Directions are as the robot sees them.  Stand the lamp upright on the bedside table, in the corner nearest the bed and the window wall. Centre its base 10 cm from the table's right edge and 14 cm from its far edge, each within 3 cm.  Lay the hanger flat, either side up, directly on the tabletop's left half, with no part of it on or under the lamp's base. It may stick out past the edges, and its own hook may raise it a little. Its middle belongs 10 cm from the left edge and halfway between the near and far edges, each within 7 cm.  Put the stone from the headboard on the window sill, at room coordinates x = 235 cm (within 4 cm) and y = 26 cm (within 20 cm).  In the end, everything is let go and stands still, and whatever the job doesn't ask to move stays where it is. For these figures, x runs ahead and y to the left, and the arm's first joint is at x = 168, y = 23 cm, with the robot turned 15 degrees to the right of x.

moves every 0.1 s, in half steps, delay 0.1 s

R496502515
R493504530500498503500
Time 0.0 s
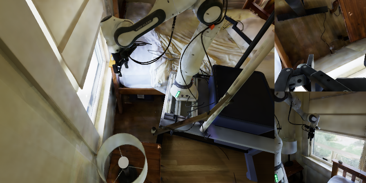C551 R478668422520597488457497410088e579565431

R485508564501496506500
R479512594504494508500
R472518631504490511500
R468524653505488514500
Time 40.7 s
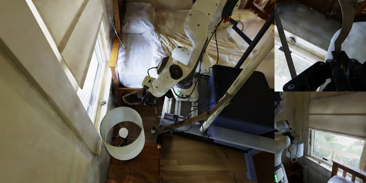C551 R509684370460591514537530412011e596567444

R608520346483446520490
R618530356479438512490e504498468
R625534366475434506490
R619532384474428498490
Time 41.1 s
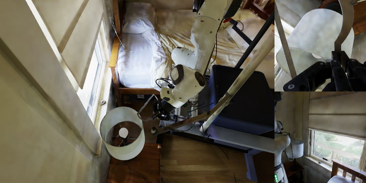C551 R525685345450586490559525423011e596566441

R607528400475426494490
R590516417476426489490
R578504426475426486490
R573490440475426484490
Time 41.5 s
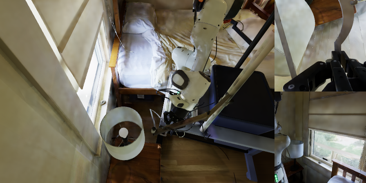C551 R541687327462583460584513447011e594566436

R570480450473426482490
R569494462474428481490
R574514468477430480490
R570552473486434485490
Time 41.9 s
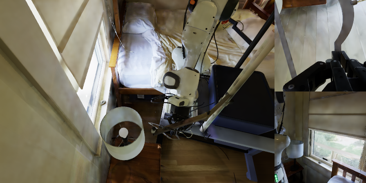C551 R552684320488578438598499480011e585565430

R565580476490436490490
R553612470498438499490
R543632462502440504490
R528660446511440516490
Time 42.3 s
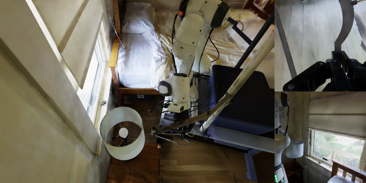C551 R562694318511576436599495511011e571569416

R522678431516440522490
R507692420522440531490
R494700418528442536490
R474702421530446540490
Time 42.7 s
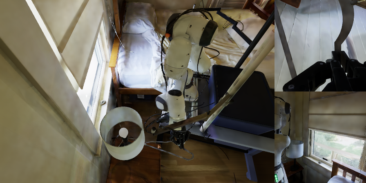C551 R564719312519584449592503539011e556580397

R461698426532446541490
R443694432533448540490e392648431
R434690438532450537490
R418686446533452532490
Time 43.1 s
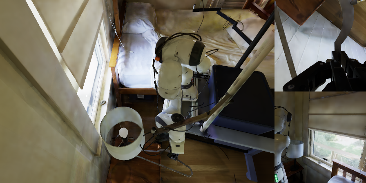C551 R558747304509595470577512563011e545598382

R412684454536454529490
R406680459539454524490
R400676463542454524490
R405670466543458522490
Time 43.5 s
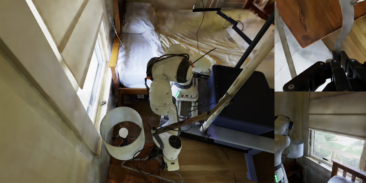C551 R543772300496599490558511581011e537619374

R411666468544462525490
R432652471539468524490
R448640473535474524490
R460622480526480519490
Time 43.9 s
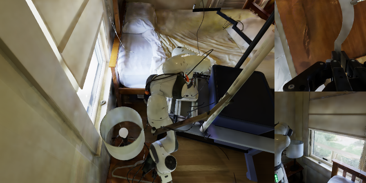C551 R528793297483598508542500591011e537641368

R465608486519484514490
R472590491511488508490
R476578495508490506490
R487558498506494502490
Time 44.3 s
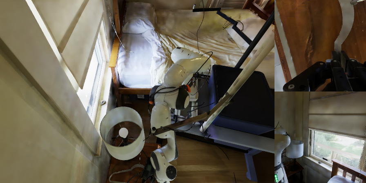C551 R522808295474596514536496593011e543657364

R494542498504496501490
R503526500504496501490
R506514499506496499490
R509508502506496499490
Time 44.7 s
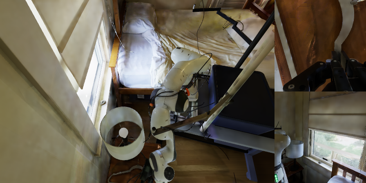C551 R520813295473595513535497594011e544665365

R509506504506498499490
R511506508506498499490
R513506510507498498490
R511506508506498499490
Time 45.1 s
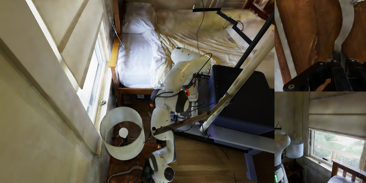C551 R520814294473595514534496594011e545666365

R506504505
hold
hold
hold
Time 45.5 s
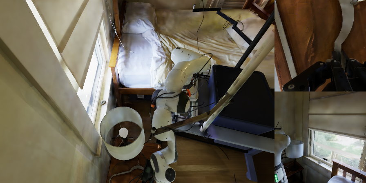C551 R521815295473595515533494594011e546666364

R500498500500500500528
R504498501500500500528
R507490498500500500528
R508484499500500500520
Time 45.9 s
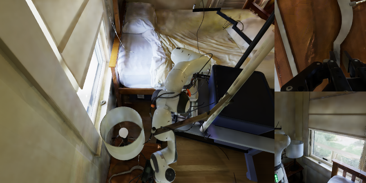C551 R521814295472595515533494594024e546666364

R510462497500500500528
R510440497501500498520
R509422502501502498539
R508410509501502498532e483396492
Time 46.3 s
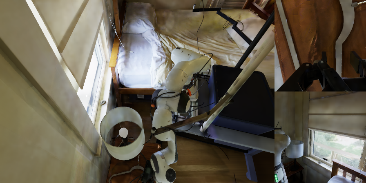C551 R521812293472595515533495594050e546664363

R510418517502502497533e484402495
R508430526502502497524
R506452529501502498515
R508470529501502498507
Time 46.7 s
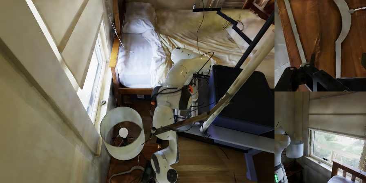C551 R520802292472595515533495594084e545655362

R509482524
R510486520
R510488517
R508486516
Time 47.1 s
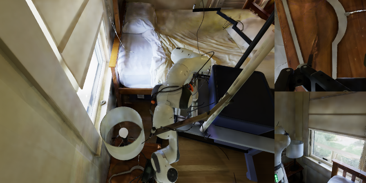C551 R521801293472595516532494594087e545652362

R508488513
R507492510
R507498508
R506502505
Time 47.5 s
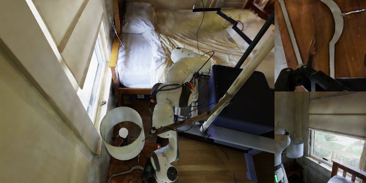C551 R521799295473595516534494594087e544650363

R503504500
R500504497
R498504496
R496502495
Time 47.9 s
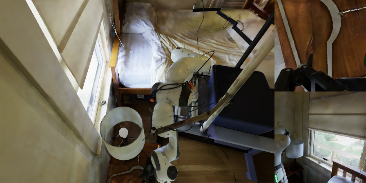C551 R522799296473595516534494594087e544649363

R496502495
R496502495
R496502495
R496502495
R496502495
R498502496
R498504496
R500504497
R500504497
R500504500
R500506500
R502506501
R500504500
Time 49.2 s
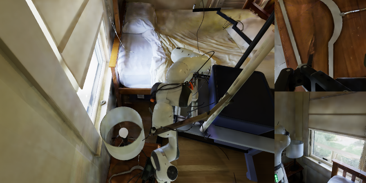C551 R521799295473595515534494594087e544649363

hold
hold
hold
hold
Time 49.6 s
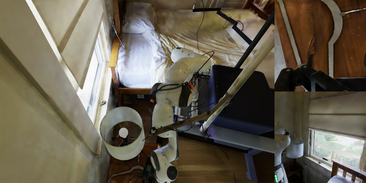C551 R521799295473595515534495594087e544650363

hold
hold
hold
hold
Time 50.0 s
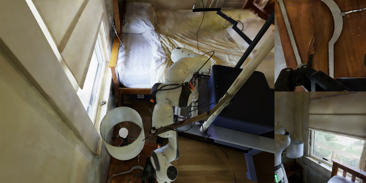C551 R521799295473595515534495594087e544650363

hold
hold
hold
hold
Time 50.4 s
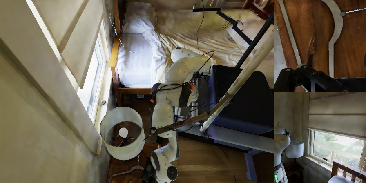C551 R521799295473595515534495594087e544650363

hold
hold
hold
hold
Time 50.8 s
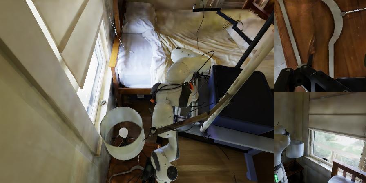C551 R521799295473595515534495594087e544650363

done
